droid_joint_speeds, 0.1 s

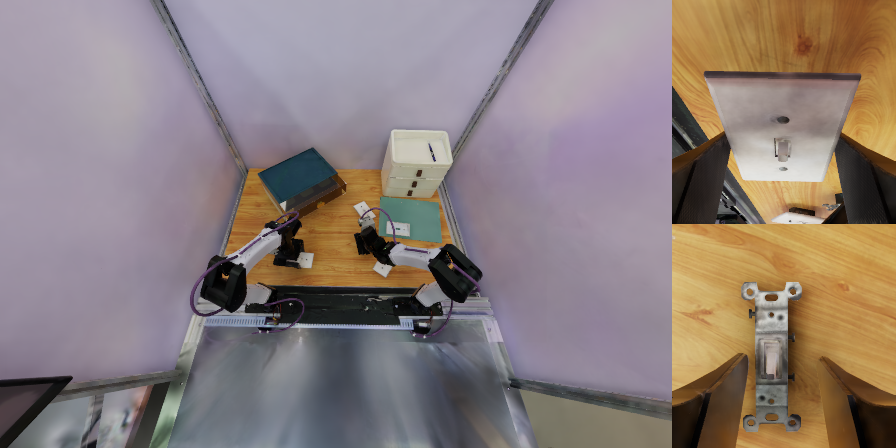R joints 44 86 35 4 17 17, 274 -96 32, 67 25 -70, 35 -94 1, 50. L joints -22 76 47 -61 0 -107, 181 194 63, -1 0 -100, 100 -10 -1, 70. Camera -158 25 954, 50 1 -86, 2 -100 0

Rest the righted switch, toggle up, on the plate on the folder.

[0.00, 0.02, -0.01, 0.03, 0.00, 0.00, 0.42, 0.00, 0.00, 0.00, 0.00, 0.00, 0.00, 0.34]
